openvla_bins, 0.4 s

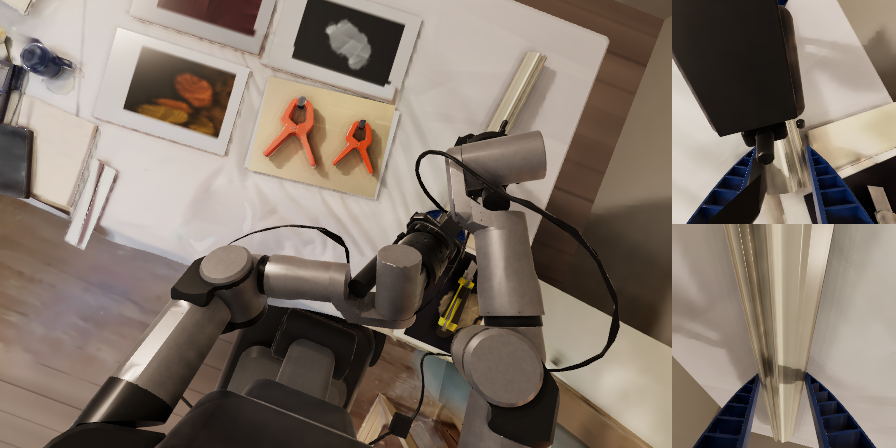R 322 -152 731, 36 -21 91, -86 -45 24, 44. L 244 -4 733, 55 -38 74, 74 64 -22, 47. Camera 762, 0 1 -100

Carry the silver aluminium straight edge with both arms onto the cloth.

128 128 128 128 128 128 84 128 128 128 128 128 129 89
